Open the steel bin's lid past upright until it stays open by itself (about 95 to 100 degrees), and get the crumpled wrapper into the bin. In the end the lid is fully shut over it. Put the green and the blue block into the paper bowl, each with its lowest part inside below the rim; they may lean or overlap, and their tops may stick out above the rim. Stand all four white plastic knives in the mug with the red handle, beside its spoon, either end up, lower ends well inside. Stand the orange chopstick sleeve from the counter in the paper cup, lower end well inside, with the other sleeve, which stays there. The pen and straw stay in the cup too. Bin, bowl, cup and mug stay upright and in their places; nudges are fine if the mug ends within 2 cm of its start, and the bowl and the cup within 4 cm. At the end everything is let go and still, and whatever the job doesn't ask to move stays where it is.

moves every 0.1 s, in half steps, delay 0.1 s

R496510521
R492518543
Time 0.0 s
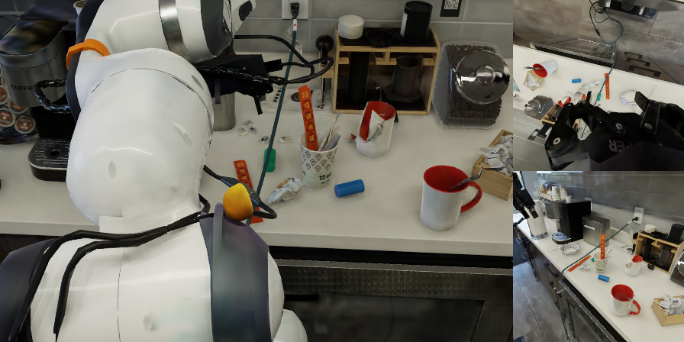C538 R491641465518595524402520493088e478591329

R474540581500496502500
R457558611502494504500
R436578635503488510494
R421588651503484514494
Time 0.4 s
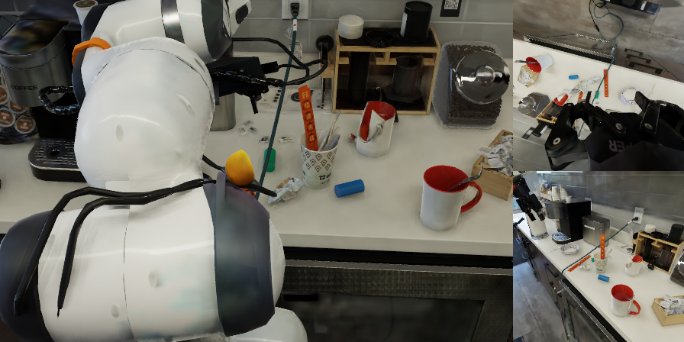C538 R487648476516595527402519489086e479587338

R410592656504482518485
R406592659504480518489
R402592659504478518482
R402592659506474517490
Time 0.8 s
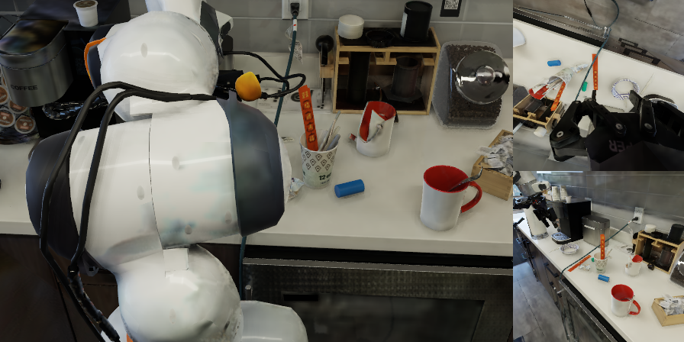C538 R475663496506595531403512481069e481582358

R400594659506474519480
R402596659508472519489
R402598659508472517485
R402600659510472517494
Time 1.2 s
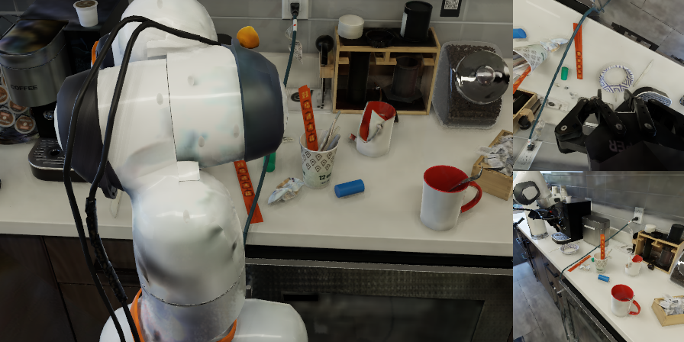C538 R461678516494594534405505469049e480582382

R404602657510474515500
R404604655510476515500
R414598642509482511500
R423592629507486509500
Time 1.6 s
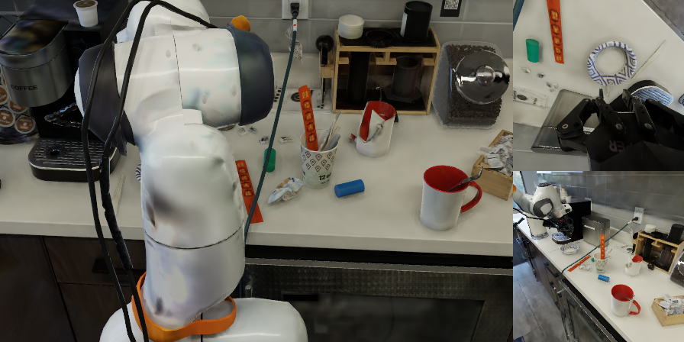C538 R448694535484592537409501459044e479588404

R442572601505492508500
R458554577505494506500
R473526553504496504500
R484506536504496504500
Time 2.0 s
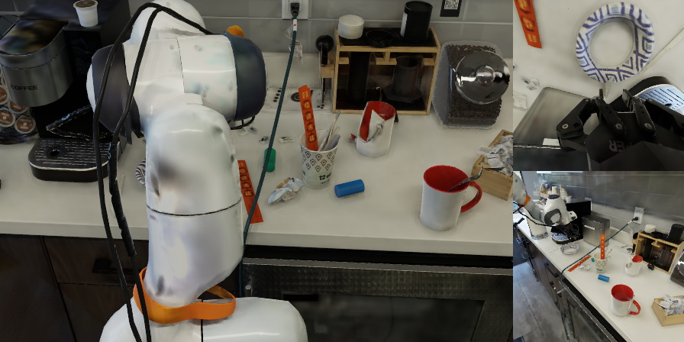C538 R442706545481591537410499457044e477596418

R489494525
R492488519
R492490515
R491492513
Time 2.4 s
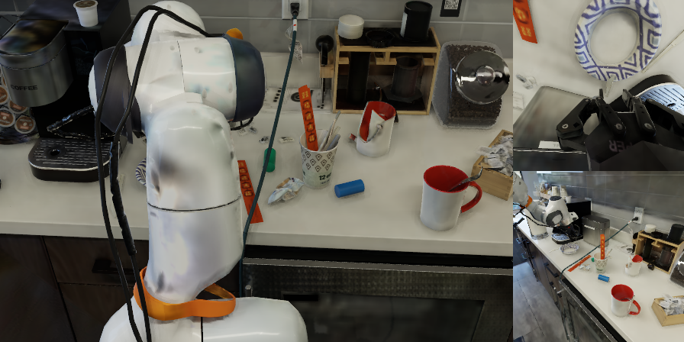C538 R442706547481591538410499456044e477597420

R493494511
R497498508
R498500504
hold
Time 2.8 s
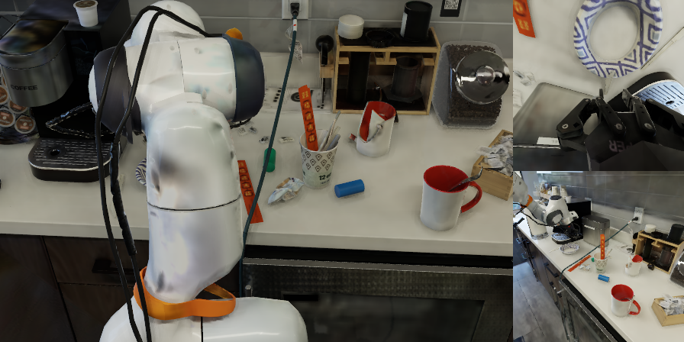C538 R441705548480590538411499455044e477598420

hold
hold
hold
hold
R495522511500502500500
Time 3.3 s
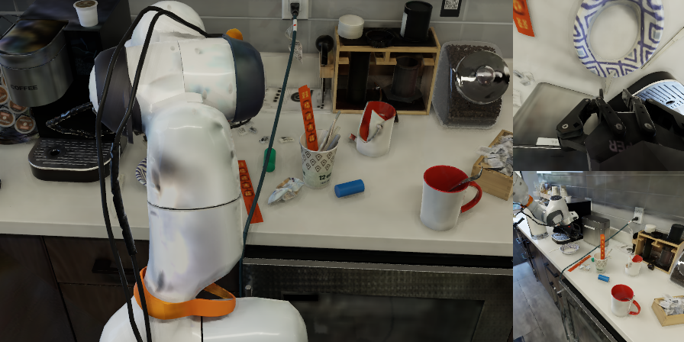C538 R441705548479590538411499455044e477598421

R486544522500506500500
R481570530
R477588535500506498500
R481584532500506498500
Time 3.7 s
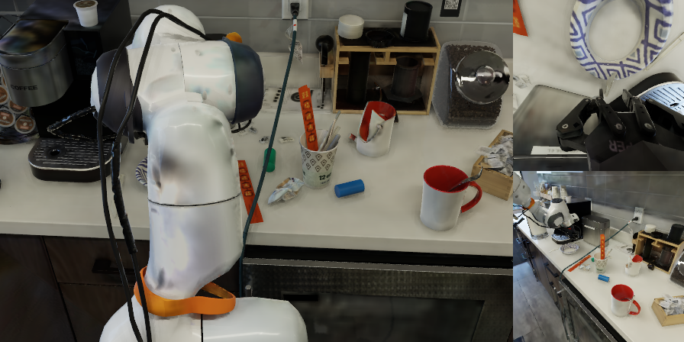C538 R439712550479590538410498456044e476602425

R489572527500506496500
R496542521500504496500
R500518516502504496500
R503502512502504496500
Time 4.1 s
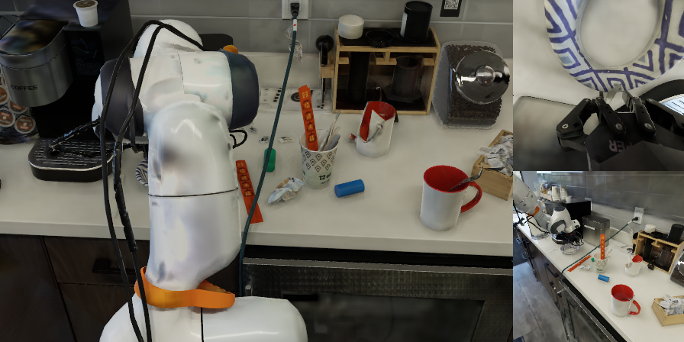C538 R437721553478590538410497457044e475607430

R503496508501502494500
R502498504501502494460
R504500502499502494460
R502502500500504496460
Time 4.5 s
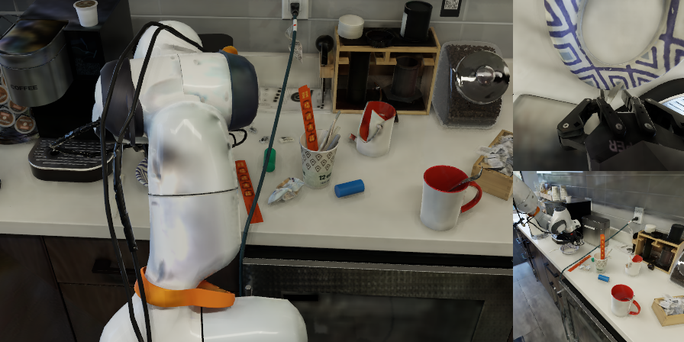C538 R437721554480590539410498457032e474608430

R502502498500502498469
R502500498500502498478
R502500500500500500486
R502500498500500500486
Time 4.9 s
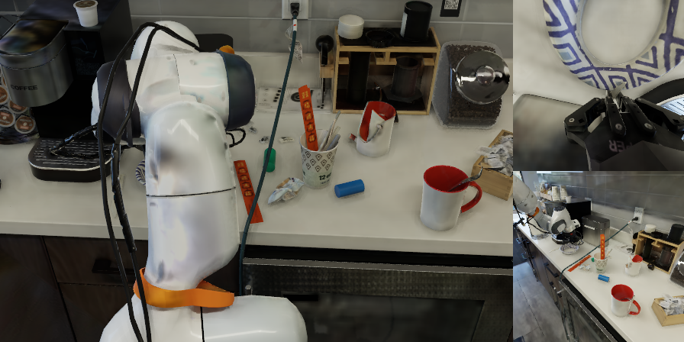C538 R437721554481590539409499458014e474608430

R502500498500500500486
hold
R504480496
R505460493
R522428482498500500490
R541400470
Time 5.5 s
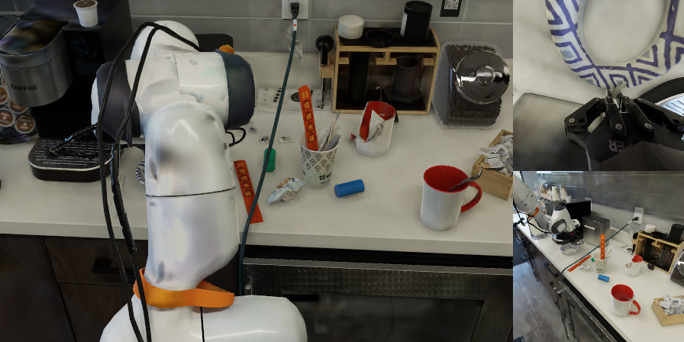C538 R438718555481590540409500458014e474606429

R581380443490500497490
R614372418483498494490
R642378395475496491490
R655386383471496489490
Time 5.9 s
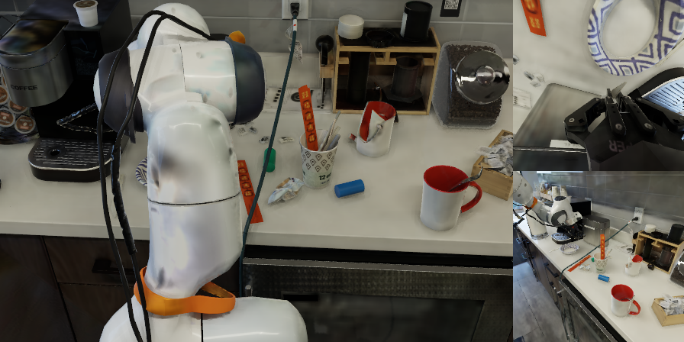C538 R452702551485592536408500460014e478598421

R660400379467494487490
R660412379465494488490
R663422382462494486490
R663430390460494484490
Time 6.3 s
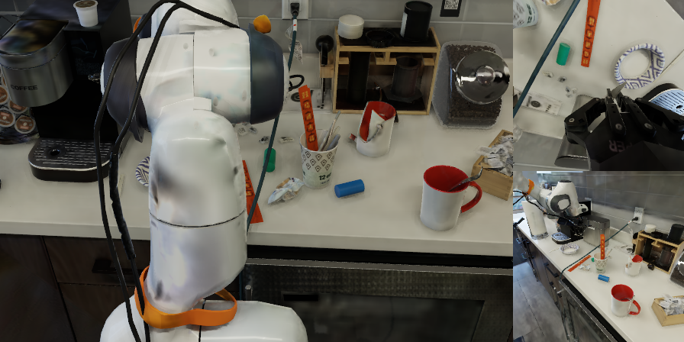C538 R478688537492598520408500461014e484590409

R665432400460492484490
R663434408460492486490
R666438416462492486490
R667442420463494488490
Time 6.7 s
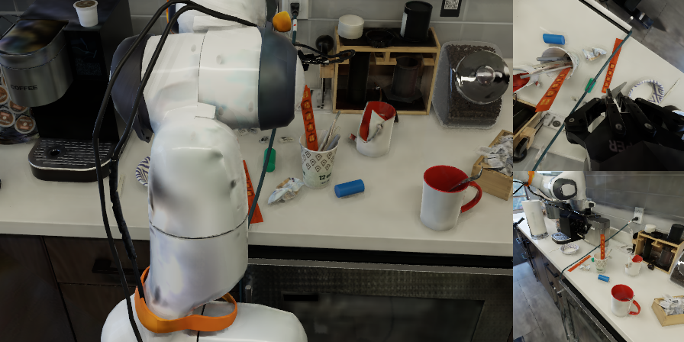C538 R505678523501600500408501461014e488588405

R669446424461494488490
R667450428461492488490
R670458436461492488490
R671464442461492488490
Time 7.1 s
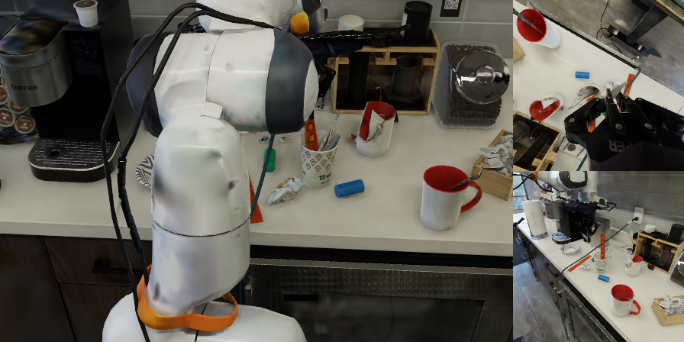C538 R532670509510598481408502461014e492590407

R675470445459494490490
R678472449459494490490
R680478451461494492490
R680484455463494492490
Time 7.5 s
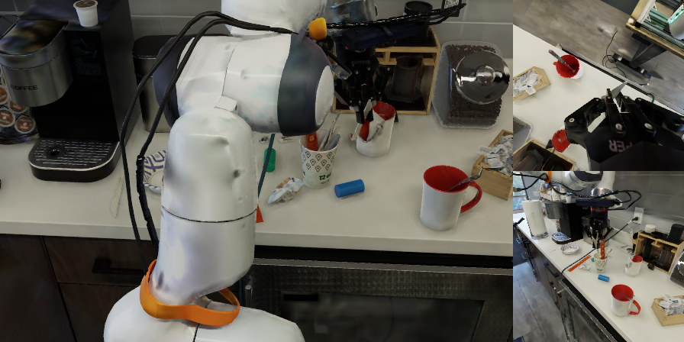C538 R560665498519591462408503461014e499596414

R681492457467494495490
R681500461474494497490
R664518471480494500490
R649532478486494503490
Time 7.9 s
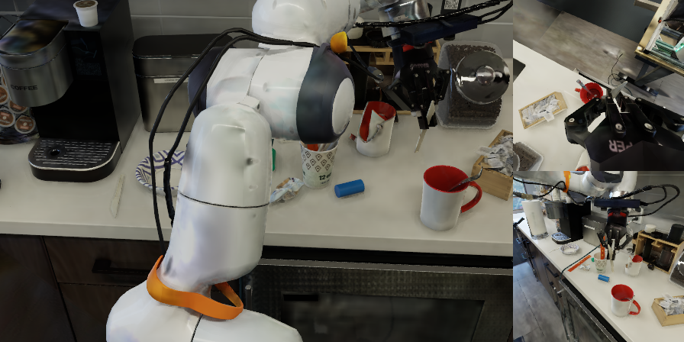C538 R588664490525583450408504461014e507604422

R600544494491494507490
R561548506495494507490
R528534513497494506490
R508518517499494506490
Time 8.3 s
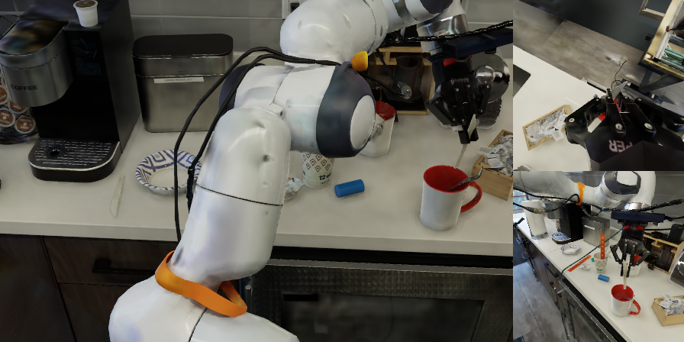C538 R601671487524581446408502461014e514612427

R501506514501494506490
R501500510501494508490
R499500506501494508490
R499502506501494508490
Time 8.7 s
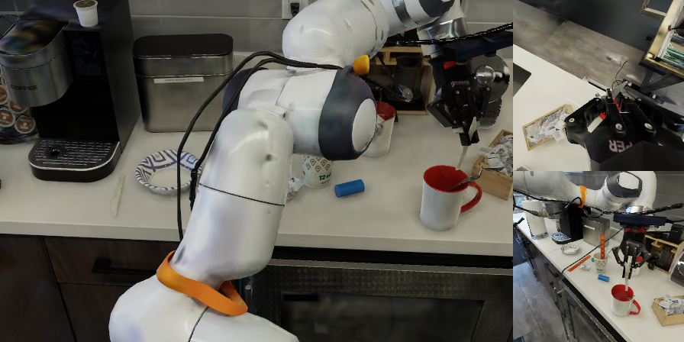C538 R602671489525581447408503460014e514614428

R498504504501496508490
R496506502501498506490
R496506502
R494506503
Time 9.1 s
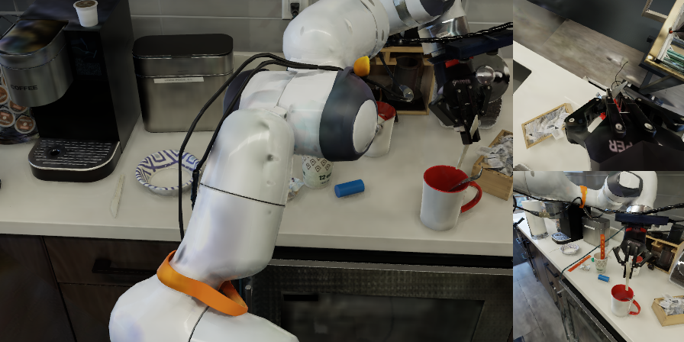C538 R602671489525581447409501458014e515615428

R494504503
R494502503
R496500502
hold
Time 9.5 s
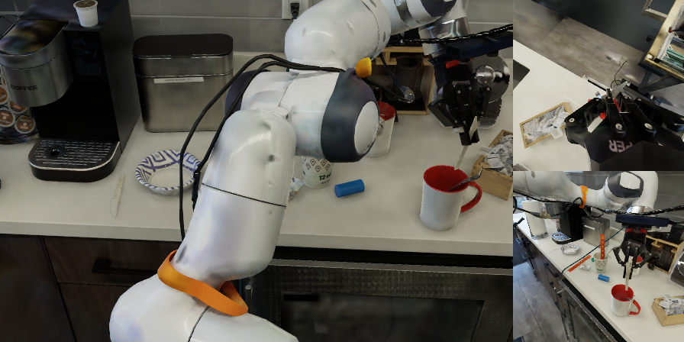C538 R602672489524582447409500458014e515615428

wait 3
R498516502
R497532506
R495554511
R493572513
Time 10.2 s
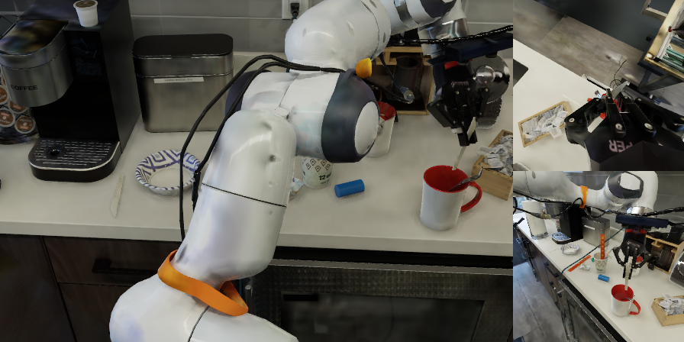C538 R601674490523582447409498458014e516616429

R496584517
R496588517
R495584515
R494578515
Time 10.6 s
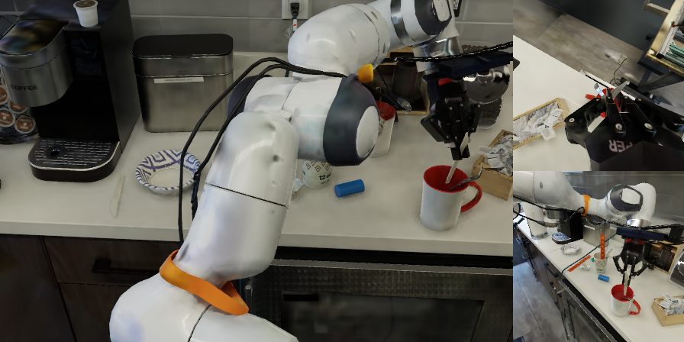C538 R600685492523581446409498458014e516619431

R493564513
R495552511
R497534506
R498520504
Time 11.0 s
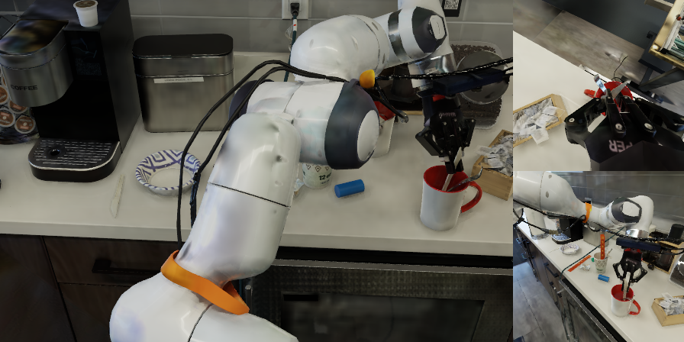C538 R599693493522581446409497458014e517621432

R498512502504500496520
R498508502504500496520
R498508502504500496520
R498508500504502496511
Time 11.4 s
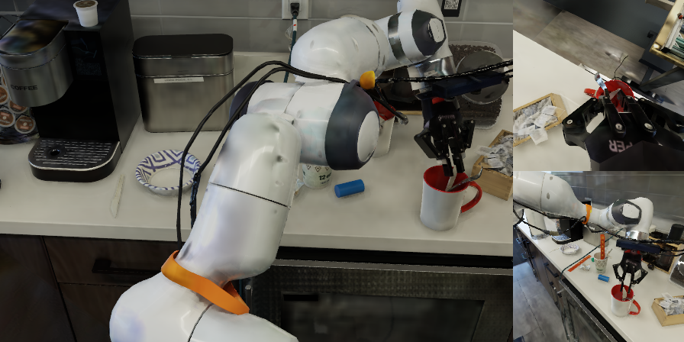C538 R600694494523582447409498458032e517621432

R496506498
R493502495
R493496495
R495492494
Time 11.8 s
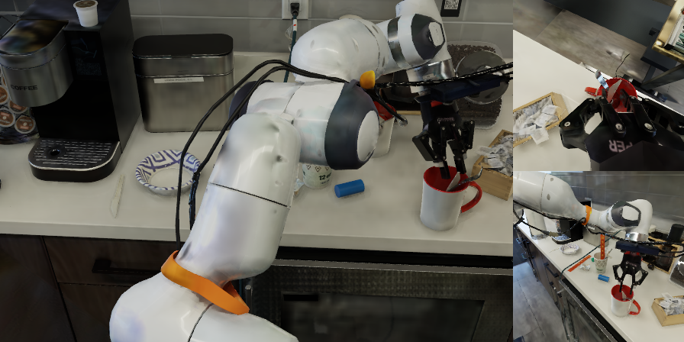C538 R599696494523582448409500459034e516621432

R497492494
R502494496
R504498498
R504502500
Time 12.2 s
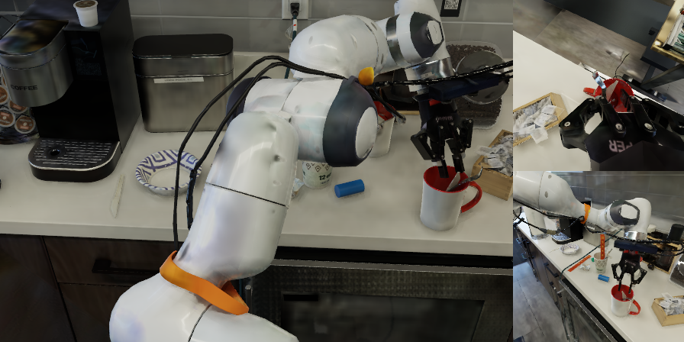C538 R599695494523582448409500459034e516619431

R504502500
R502502502
hold
R502502504
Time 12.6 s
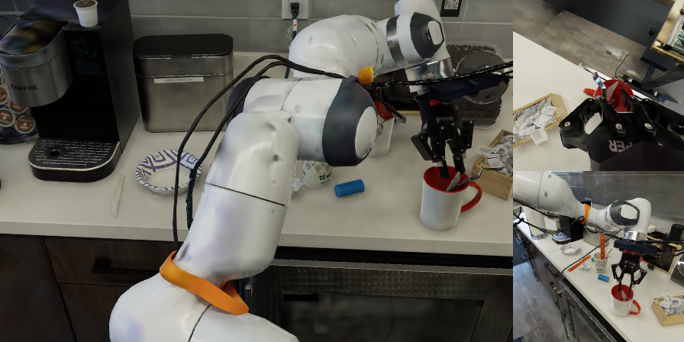C538 R599695493524582448409500459034e515619431

R502502502
R504502502
R504502502
R502502502
R502502502
R502502504
R499478510
R496454517
R481430530502506500500
R466416540504514500500
R439440553516542498500
R420470563528566495500
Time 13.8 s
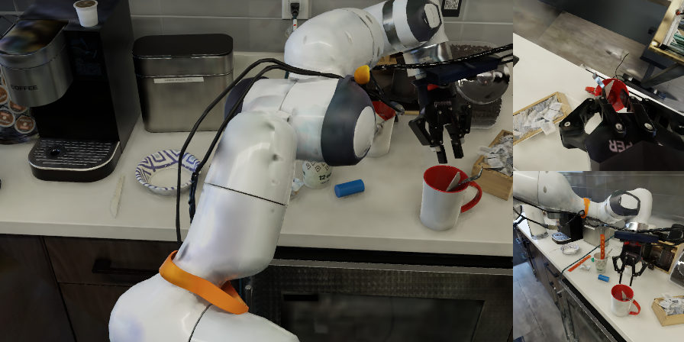C538 R595684498522583449407503465034e515621433

R414506565532588495508
R416526561532600495508
R419538557528608497511
R423544550524612499505
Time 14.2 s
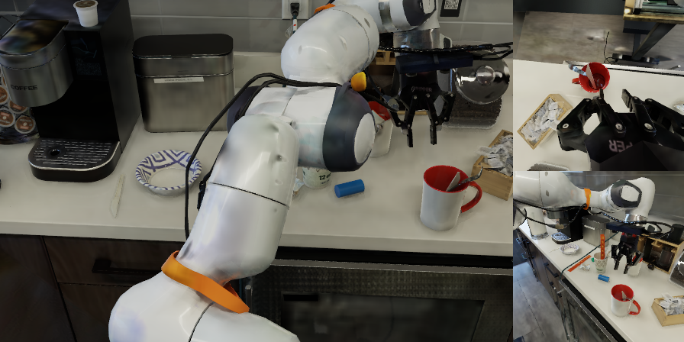C538 R581686508504591459401509510044e516625435

R424546544519614504509
R422546542515616506505
R422552540511616511506
R419558535505616514500
